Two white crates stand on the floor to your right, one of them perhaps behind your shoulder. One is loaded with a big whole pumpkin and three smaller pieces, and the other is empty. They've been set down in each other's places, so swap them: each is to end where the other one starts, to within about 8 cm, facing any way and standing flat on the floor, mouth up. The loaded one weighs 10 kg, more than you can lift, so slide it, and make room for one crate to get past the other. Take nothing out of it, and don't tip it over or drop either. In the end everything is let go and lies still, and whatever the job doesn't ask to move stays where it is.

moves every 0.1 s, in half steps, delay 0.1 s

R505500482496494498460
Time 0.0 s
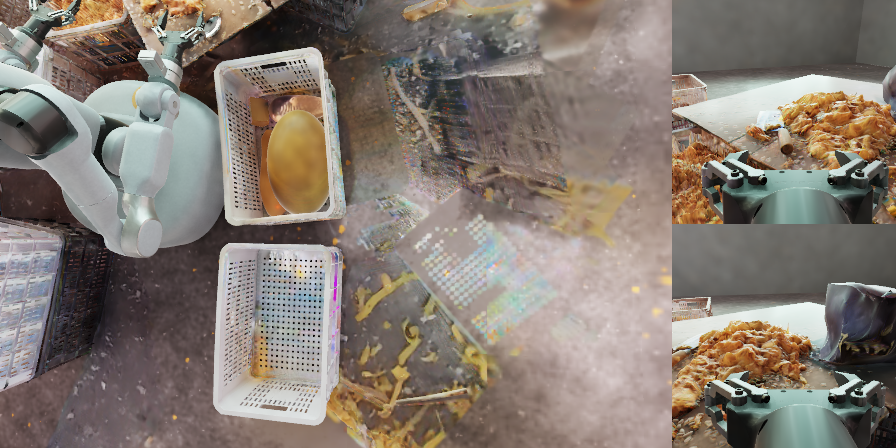C582 R362748409509527596599502490102e339726247 L268752435539528588591499459102e207728283

R510500463494486496460
R522500436487478491468e582434440
R529500418485474487487e592410432
R533502398481468479500
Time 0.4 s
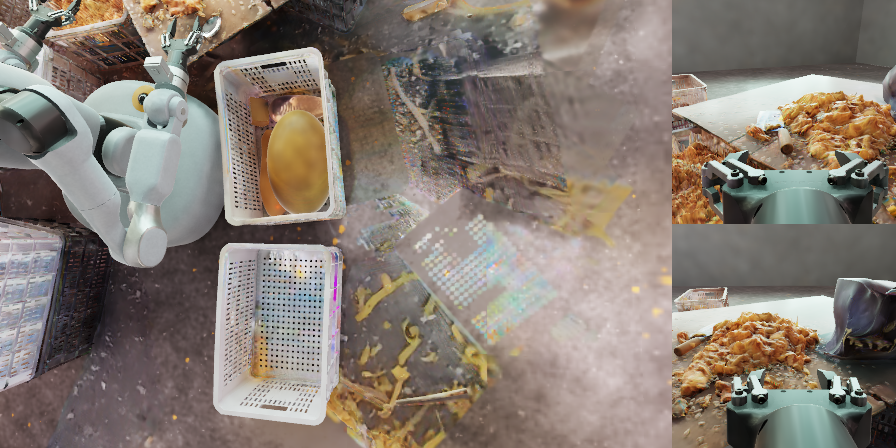C582 R364748399496533594600498504062e349715239 L268752435539528588591499459102e207728283

R538508383476466478500
R544512377474468476500
R544514377474470474500
R542516377474470474500
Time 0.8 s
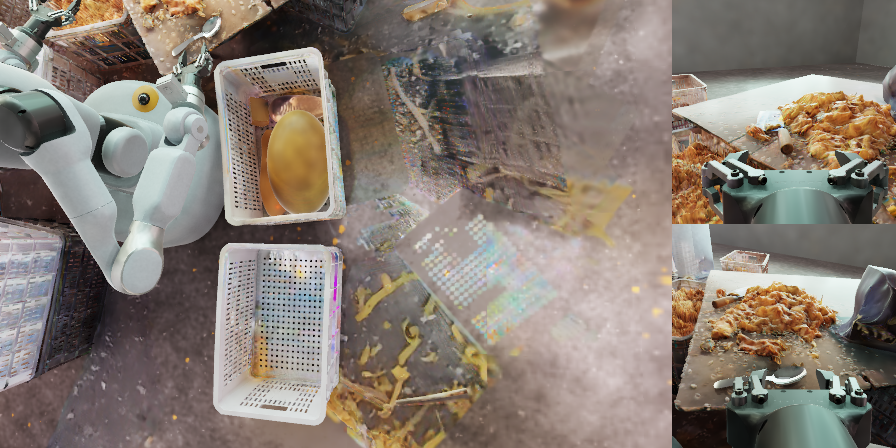C582 R371750376481549585595486529061e360693227 L268752435539528588591499459102e207728283

R542518377474470472500
R544522375474474470500
R542522375474476470500
R540522375472476472500
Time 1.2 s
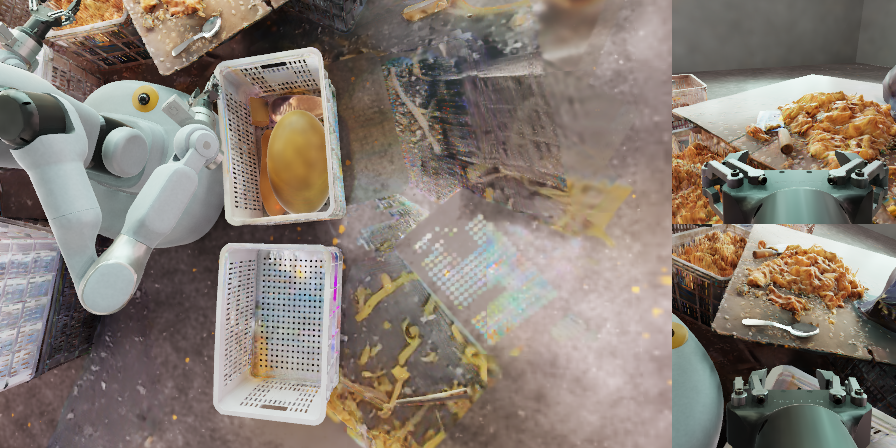C582 R377753352476567571582475551061e359673221 L268752435539528588591499459102e207728283

R540522375472478472500
R538524375472478472500
R536524373472478472500e439468488
R534524375472480472500e429488489
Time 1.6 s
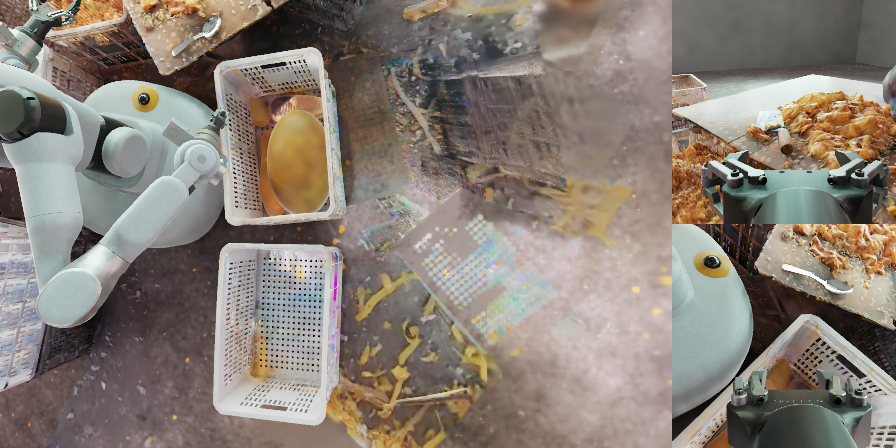C582 R384759326480583551565472571061e352661219 L268752435539528588591499459102e207728283

R534522381476482472500
R526524382474480474500
R524526376472480474500e428494497
R520524376474480476500e420506499
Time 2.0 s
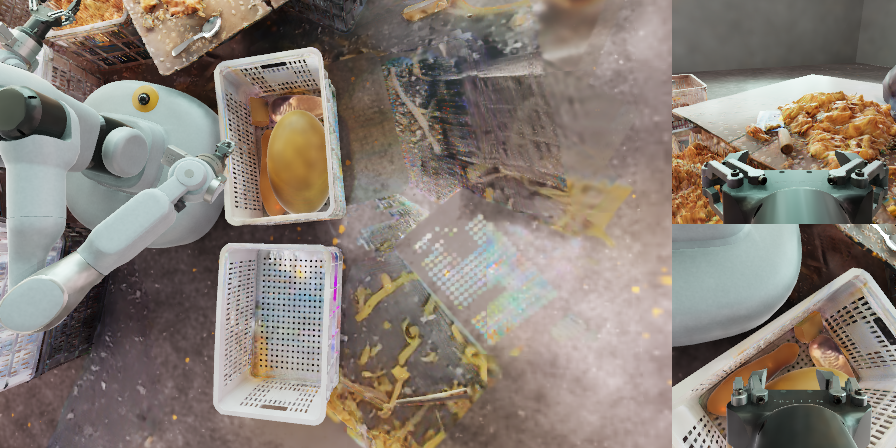C582 R390764301491595531547476585061e339657217 L268752435539528588591499459102e207728283

R520524384476482478500
R518526381476480478500
R512528375477478480500
R505530371477480483500
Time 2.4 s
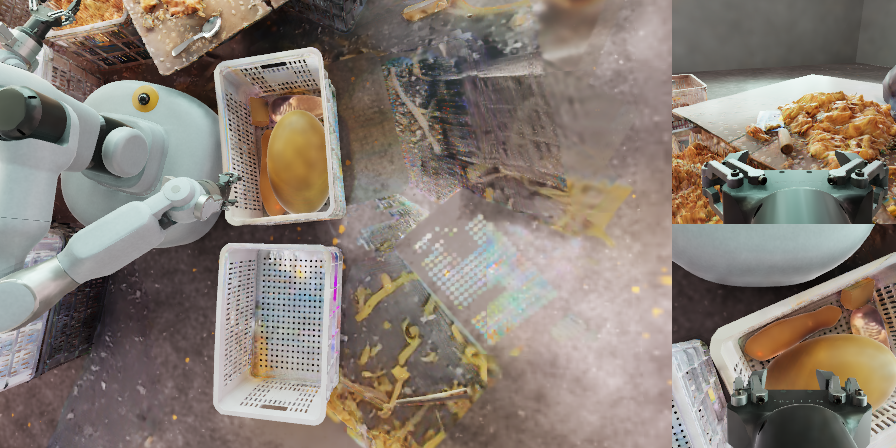C582 R395769277505599514529485595061e326655218 L268752435539528588591499459102e207728283

R504530373479478483500e461454511
R500528386483480487500e481440509
R488524387482482493500
R490518410488486495500
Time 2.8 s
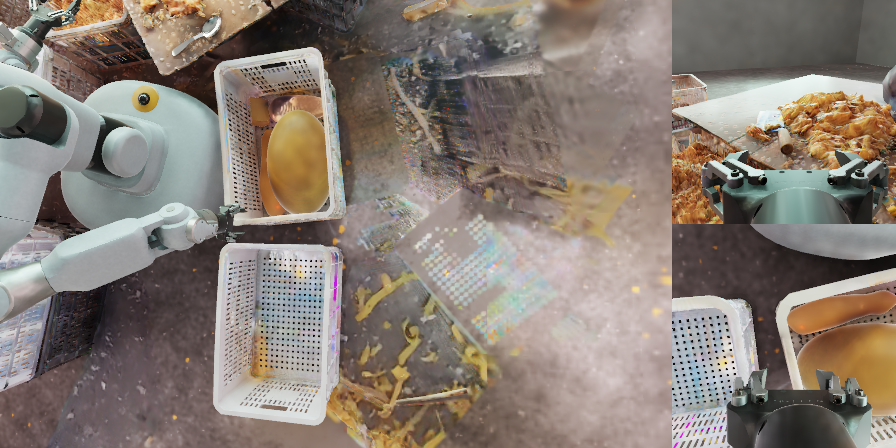C582 R396774254515599503511496599061e319648220 L268752435539528588591499459102e207728283

R491516430492488495500e512448505
R495512450494492496500e534436504
R487508457494492502500
R492504476
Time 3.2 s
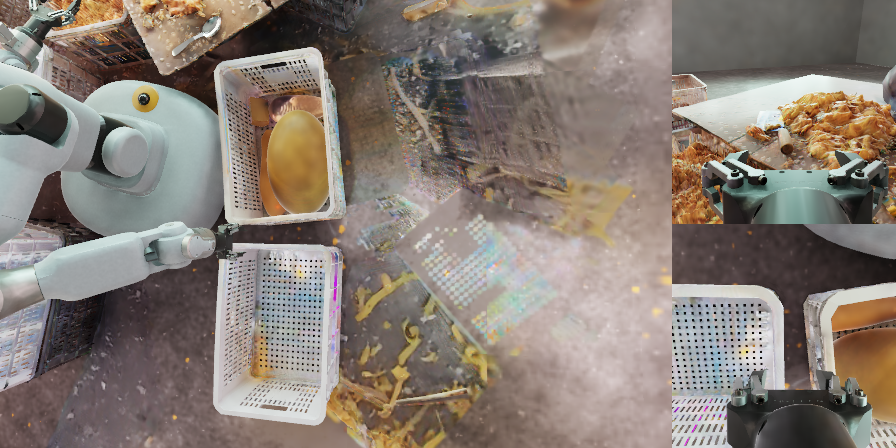C582 R396777244517598500504499600061e320642221 L268752435539528588591499459102e207728283

R497502490
hold
hold
R486526497498500494491
R472552496497502486491
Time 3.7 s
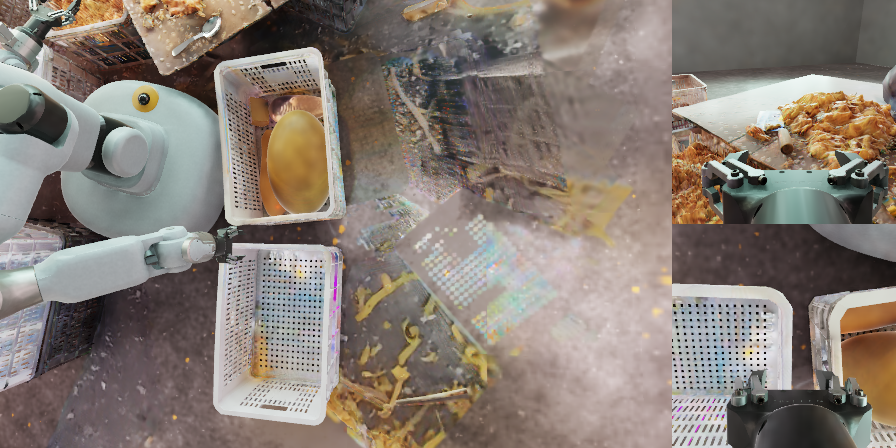C582 R396778241520598498503501600059e319642221 L268752435539528588591499459102e207728283

R460568505501504486494e480528499
R462570509503502488500e498524496
R472570502501500490491
R482566501501502492491
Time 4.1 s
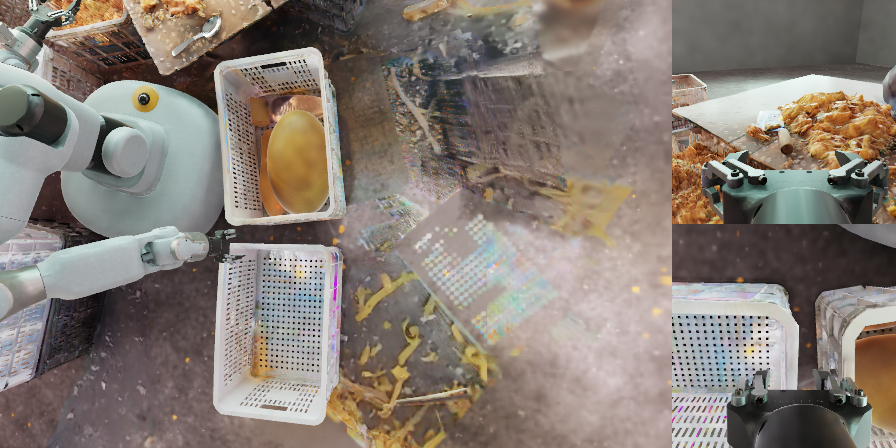C582 R390791241530595498504501600051e318647220 L268752435539528588591499459102e207728283

R492544505502502496494e532514492
R496534504502502496500e547502489
R496532498500498496500
R492534495500500496500
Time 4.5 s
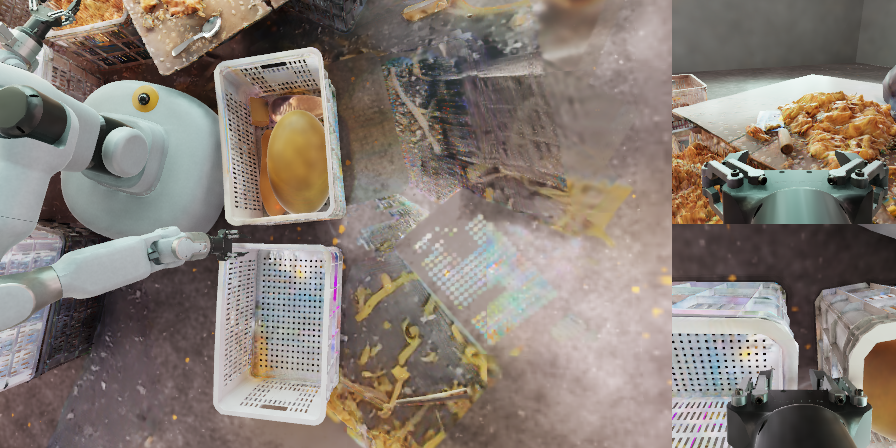C582 R390799241534594498505500600045e322651219 L268752435539528588591499459102e207728283

R498528502e534510494
R498520502500500498500e546498493
R496510500498498500460
R494502496498500500460
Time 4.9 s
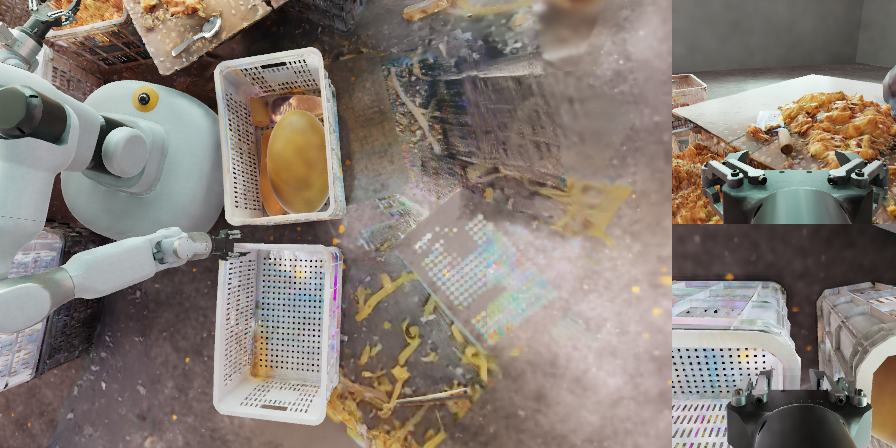C582 R389803242536593498504500600035e327652218 L268752435539528588591499459102e207728283

R498496498500500500465e524486498
R500496504502500500484e530482500
R500492504502500500484
R500488504500500500484
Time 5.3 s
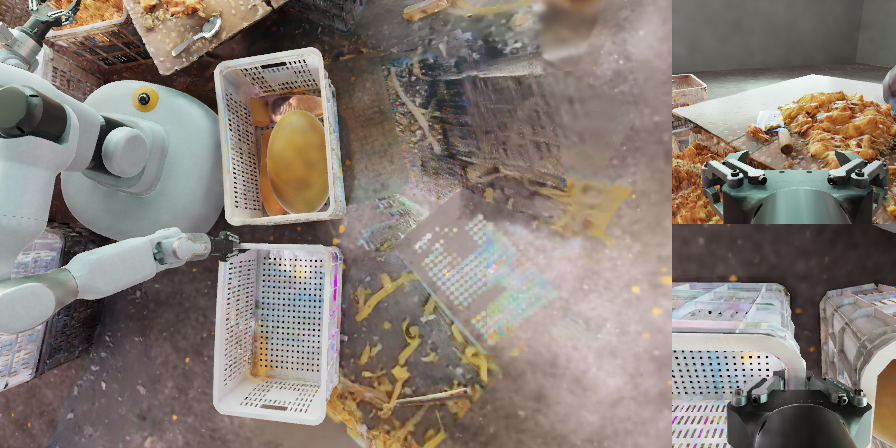C582 R389802241536593498505501600016e330650218 L268752435539528588591499459102e207728283

R500484506
R502482504
R502486500e512482501
R506492496e512486501
